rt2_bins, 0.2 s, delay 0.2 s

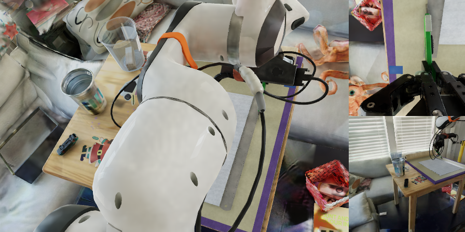R 654 -193 84, 11 -5 -99, 24 97 -3, 8. Camera 151 -179 724, 51 26 -82, 13 -97 -22

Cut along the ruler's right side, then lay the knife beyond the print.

0 132 127 128 128 128 128 254
